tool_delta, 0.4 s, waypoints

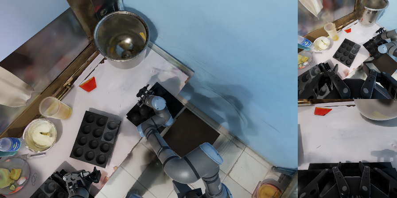R -47 1447 336, -35 88 31, 67 0 74, 66. L -302 1057 -115, -11 88 46, 97 0 24, 88. Camera 1478, 0 98 22, 100 0 0

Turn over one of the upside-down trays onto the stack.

R478500464500500500500
